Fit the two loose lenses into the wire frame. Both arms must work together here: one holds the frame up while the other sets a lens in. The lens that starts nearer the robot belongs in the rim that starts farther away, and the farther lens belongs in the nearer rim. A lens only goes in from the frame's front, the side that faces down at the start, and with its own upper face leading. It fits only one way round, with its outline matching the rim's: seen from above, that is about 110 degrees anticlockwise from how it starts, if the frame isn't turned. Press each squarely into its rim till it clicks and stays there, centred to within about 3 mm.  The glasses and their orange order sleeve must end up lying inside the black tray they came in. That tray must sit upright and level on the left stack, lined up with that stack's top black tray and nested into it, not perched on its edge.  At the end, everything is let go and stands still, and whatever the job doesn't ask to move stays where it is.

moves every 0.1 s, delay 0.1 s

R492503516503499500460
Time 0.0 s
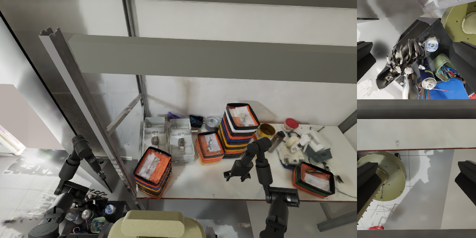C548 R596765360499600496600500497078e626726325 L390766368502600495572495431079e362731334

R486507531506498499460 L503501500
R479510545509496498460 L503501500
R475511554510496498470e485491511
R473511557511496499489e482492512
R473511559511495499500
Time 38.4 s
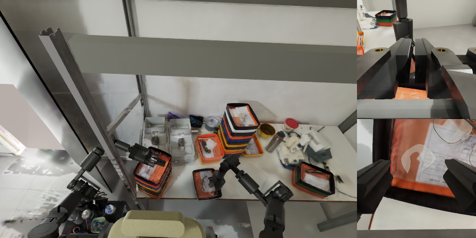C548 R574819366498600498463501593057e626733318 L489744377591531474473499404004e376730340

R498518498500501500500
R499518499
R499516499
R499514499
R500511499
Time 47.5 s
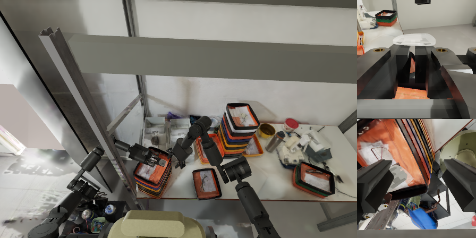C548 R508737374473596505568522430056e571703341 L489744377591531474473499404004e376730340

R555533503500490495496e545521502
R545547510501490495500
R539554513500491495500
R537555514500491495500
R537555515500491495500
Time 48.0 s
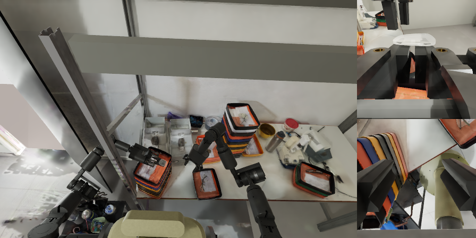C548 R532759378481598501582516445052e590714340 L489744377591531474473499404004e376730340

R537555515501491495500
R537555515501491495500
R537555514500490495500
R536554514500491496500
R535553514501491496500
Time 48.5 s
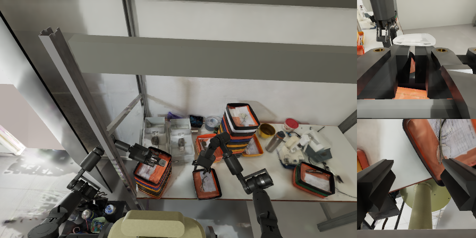C548 R551788385489599500592510462052e601724335 L489744377591531474473499404004e376730340

R532548512501492496500
R529544511500493496500
R520540507500495497500
R511536504
R505530501
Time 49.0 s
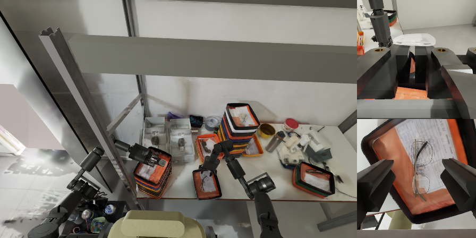C548 R563811390495600500596505472052e604729331 L489744377591531474473499404004e376730340

R501525500
R500513500
R500504500
hold
hold
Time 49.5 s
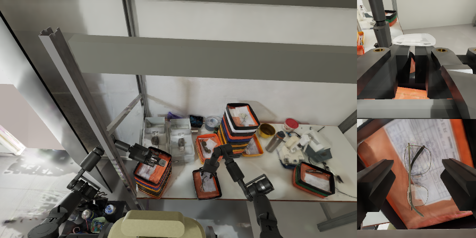C548 R564817390495600500596504471052e604732329 L489744377591531474473499404004e376730340

R499507498504499496500
R498514496508500493500
R498518495508500494500
R500518497506500495500
R500516499502500497500
R501514500
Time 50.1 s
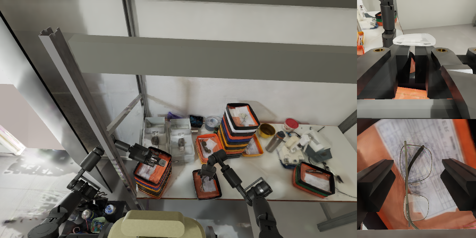C548 R564826389506599510596498471052e604737326 L489744377591531474473499404004e376730340

R500510501
R500509501
R500506500
R500504500
R500502500
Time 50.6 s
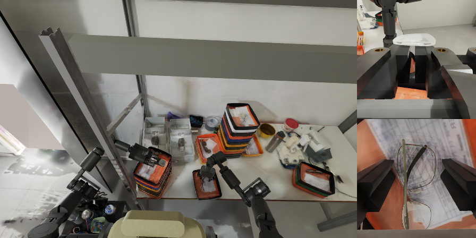C548 R564830389506599510596498471052e602738325 L489744377591531474473499404004e376730340

hold
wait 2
R500500500501499500494
R500501501501499500494
R500501500500500500489
R500500500500500500489
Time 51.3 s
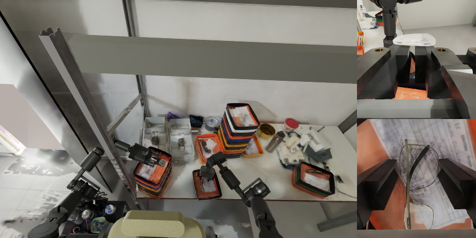C548 R563830389505599510596498472044e602738325 L489744377591531474473499404004e376730340

R500500500500500500491
R500500500500500500493
R500500500500500500494
R500500500500500500494
R500500500500500500504
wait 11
R500499500
R500498500
R500486500
R500475500
R497458500500497500500
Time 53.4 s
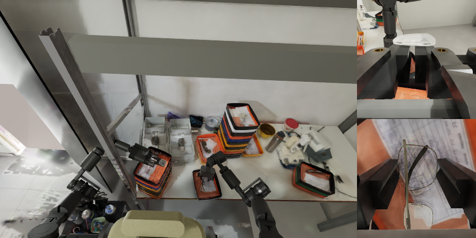C548 R563825389505599510596498472043e603736326 L489744377591531474473499404004e376730340

R493446498500495500500
R480440494501487500500
R470440489501479501500
R465440487501475501500
R463441487501474500500
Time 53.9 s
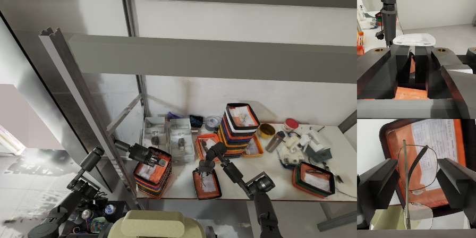C548 R550792385501599512600499505043e603724333 L489744377591531474473499404004e376730340

R462441487502474501500
R462441487502474501500
R462442486501474501500
R460441486501474501500e470469512
R460441486501474501500e467467510
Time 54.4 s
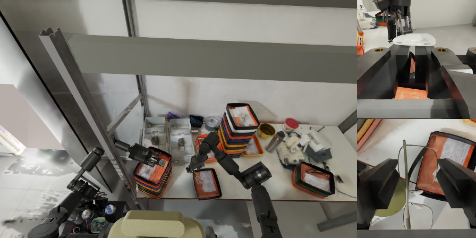C548 R530761378493599513585499552043e591708340 L489744377591531474473499404004e376730340

R460442486500474501500
R455447489500474501500
R450453492501473502500
R448469497501476502500 L500499500
R448483502500479501500 L501498500
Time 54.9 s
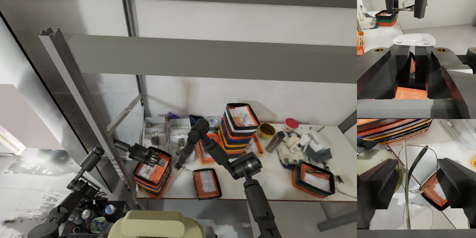C548 R508739375485599509555500584043e574692342 L489744377591531474473499404004e376730340

R454491504500483500500 L501497500
R460493504500486501500 L501497500
R469495503500489501500 L501497500
R476496502500492500500 L501498500
R488498501500496500500
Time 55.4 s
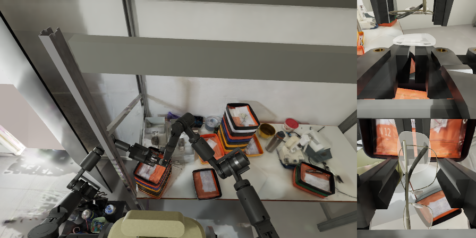C548 R489737377483599504532501595043e558681338 L489743377591531474473499404004e376729340

R496499500
hold
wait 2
L499498500
L498497500
L498497501501499500500
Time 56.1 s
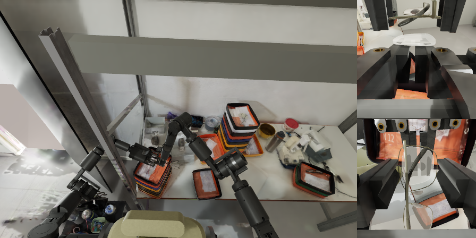C548 R488736377483598505531501595043e555679337 L490742376591531474473499404004e376729340

L498497501
hold
hold
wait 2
L498501501500498500500
L496501502501497500500
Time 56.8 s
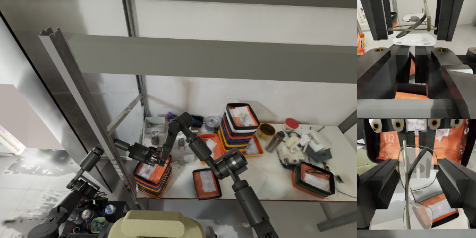C548 R488736377483598505531501595043e555679337 L489741376592531475474500403004e376730339

L497501502
hold
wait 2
L501499499
L502497499
L502495500
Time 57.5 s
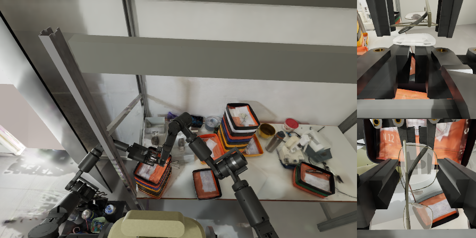C548 R488736377483598505531501595043e555679337 L489741377592531477475500403004e374730339

L502494500
L502494500
L502494500
L502495500
L501495500
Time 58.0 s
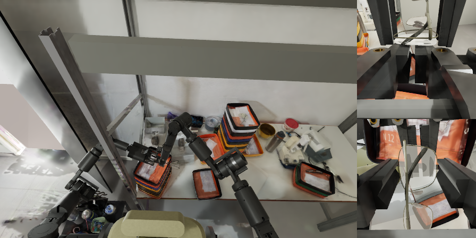C548 R488736377483598505531501595043e555679337 L489738377592532477476500403004e374729339

L501496500
L501497500
hold
hold
L499503500
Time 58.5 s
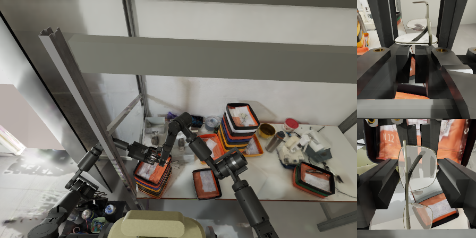C548 R488736377483598505531501595043e555679337 L489738377592532477476500403004e374729339

L498506500
L497510501
L496513501
L497512500
L497510500
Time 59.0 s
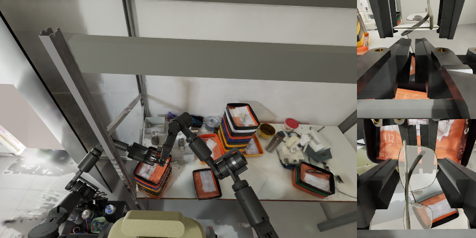C548 R488736377483598505531501595043e555679337 L488742377592531477476501403004e374731338

L498505500
hold
hold
hold
R506488499500501500506 L490500507499497501500
R512476498500502500500 L480499513499494502500
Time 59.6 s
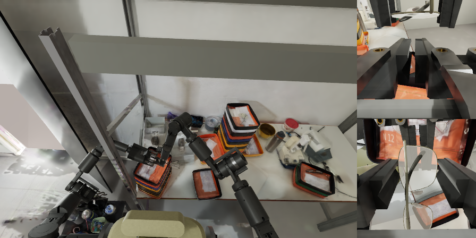C548 R489735377483598505531501595043e558680338 L487743378592531478477500403004e372731337

R534485495500508499500 L470499519500491503500
R553500493499514498500 L464499523500489504500
R563514494497516498500 L461498525500488504500
R563518495497517498500 L461498525500488504500
R553535502497517498500 L461499525500489504500
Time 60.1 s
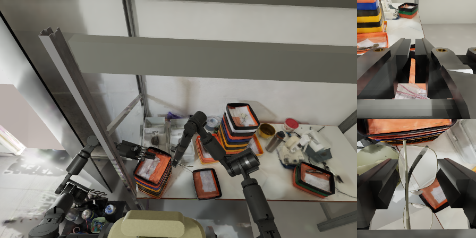C548 R514734373486599506554502584043e575689342 L469742390593537496496498400004e361730333

R542550508498517499500 L460498525500489504500
R536557510497517499500 L461498524500488504500
R534558511497517499500 L463498523500489504500
R533558512497517499500 L466498521500490503500
R533558511497517499500 L470498519500491503500
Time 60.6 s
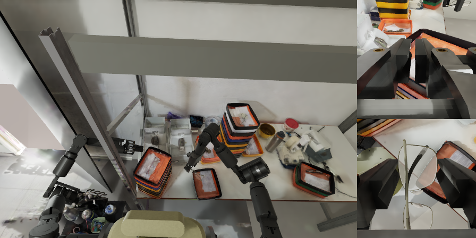C548 R533762378490599504578505563043e593708341 L450741403589543514517499401004e351728329

R533558511497518499500 L475499516500492503500
R533558511497517499500 L478499513500494502500
R533557511497517499500 L483499510500495501500
R534557511497517499500 L487499508500496501500
R533556511497517499500 L493500505
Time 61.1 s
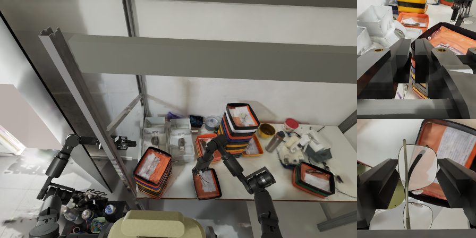C548 R550792384492600502593507535043e603723334 L440740410585546524527499404004e347726327

R532556510497517499500 L498500502
R525551508498513499500
R520547506498510499500
R510541503499505500500
R503537500
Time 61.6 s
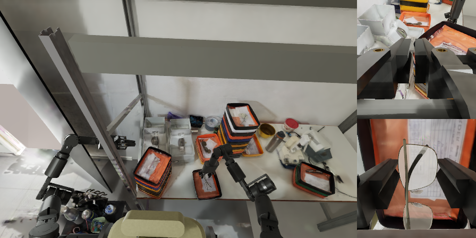C548 R563818387494600500599506513043e606731329 L439740410585547524528499404004e346726327

R499529499
R500524499
R499516500
R499510499
R500504500500500500514
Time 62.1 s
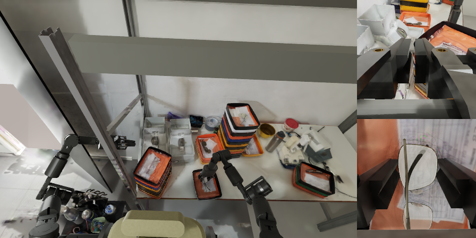C548 R562829387494600500599506513043e603735327 L439740410585547524528499404004e346726327

R500501500500500500509
R500500500500500500507
hold
hold
hold
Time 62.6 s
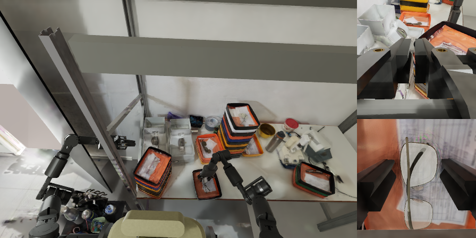C548 R563829387494600500599506513051e605735327 L439740410585547524528499404004e346726327

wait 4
R500484500
R500469500
R512458498502500502500
R527453494504501503500
R543463491506502504469
R550474489508501505469
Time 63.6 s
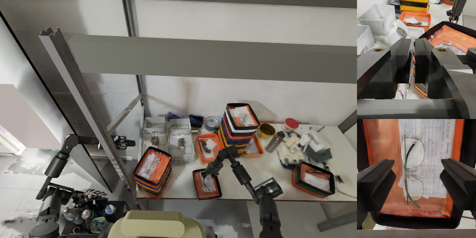C548 R570809386488599506598511514043e619732323 L439740410585547524528499404004e346726327

R549485488507502505477
R541490489505502504500
R524506494503501502506
R509520498
R500515498
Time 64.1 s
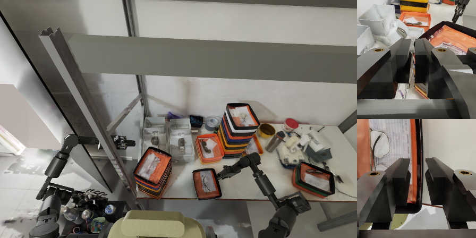C548 R587808381484598515598514512018e638730310 L439740410585547524528499404004e346726327

R500504500
R500501500
R500500500
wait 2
R502509498
R504518496
R503523497
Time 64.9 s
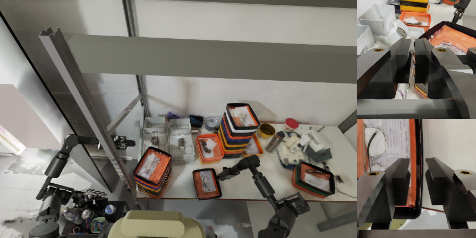C548 R587813380483598515598515512018e638733308 L439740410585547524528499404004e346726327

R500523500
R499520501
R497517501
R498513501
R498510501
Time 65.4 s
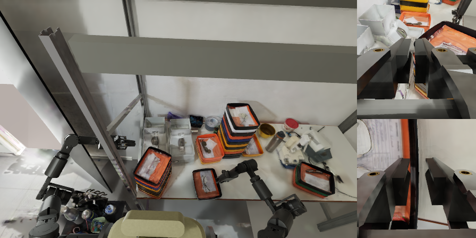C548 R588822381484598515598514512018e636736307 L439740410585547524528499404004e346726327

R499506501500499500495
R499502500500499500495
R500500500500500500495
R500500500500500500495
R500500500500500500495
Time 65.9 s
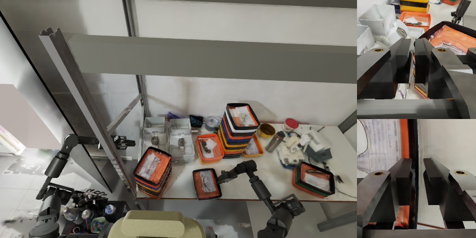C548 R588824381484598515598514513012e635737307 L439740410585547524528499404004e346726327

R500500500500500500495
R500500500500500500495
R500500500500500500495
R500500500500500500495
R500500500500500500495
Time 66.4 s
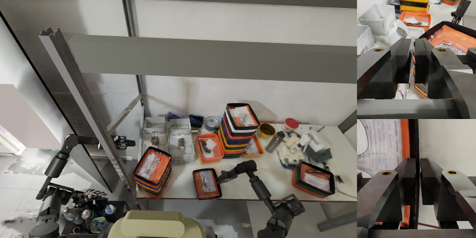C548 R587824381484598515598514513005e635737307 L439740410585547524528499404004e346726327

R500500500500500500507
hold
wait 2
R500489499500500500490
R500478498
R499462496
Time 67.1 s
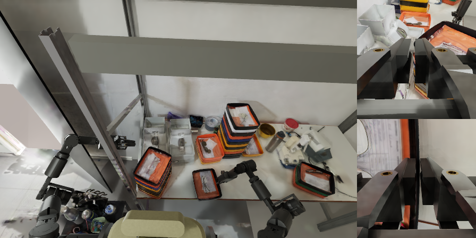C548 R587821379484598514598514513005e636735308 L439740410585547524528499404004e346726327

R500450496
R499441495
R498436494500501500495
R491436494500504500495
R484437493500507500495
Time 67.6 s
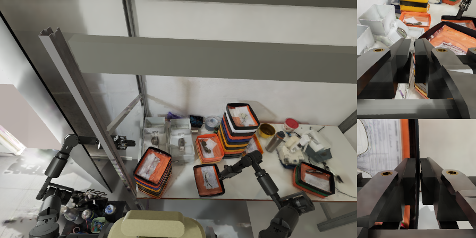C548 R585790376485598514599514509005e639725313 L439740410585547524528499404004e346726327

R476439492501509500495
R471441492501510500495
R468443492500511501495
R466444491500512501495
R459449492501511500495
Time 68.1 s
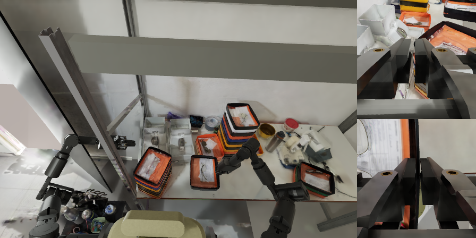C548 R571760372487598516598515487005e628714327 L439740410585547524528499404004e346726327

R453453494501511500495
R445463497501509500495
R440472498500508500495
R436483500500506500495
R434490502500505500495
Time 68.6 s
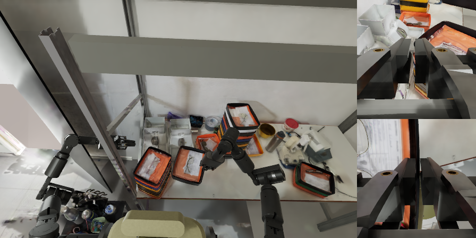C548 R542743371491598518594515470005e601704340 L439740410585547524528499404004e346726327

R434495502500505501495
R434497503501504501495
R437499503501503500495
R440499502500503500495
R448499502500504500495
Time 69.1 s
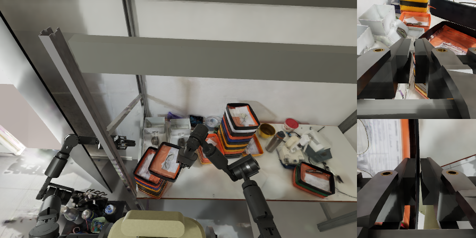C548 R510742374492598519591515462005e573698342 L439740410585547524528499404004e346726327

R453498502500503500495
R463503501
R471508501500501500495
R483512500
R490513499
